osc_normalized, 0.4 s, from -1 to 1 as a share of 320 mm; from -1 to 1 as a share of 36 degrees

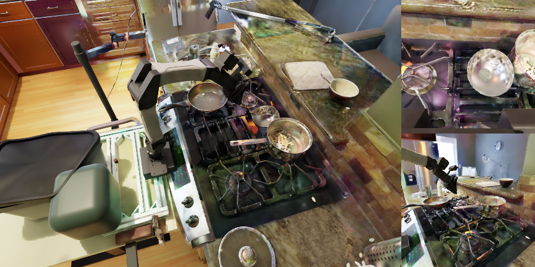R 404 79 171, 73 -10 -68, -4 -99 11, 29. Camera 60 -525 865, 16 56 -81, 96 -28 0

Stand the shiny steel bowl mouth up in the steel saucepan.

[0.035, -0.021, 0.006, -0.009, 0.013, -0.006, 0.25]
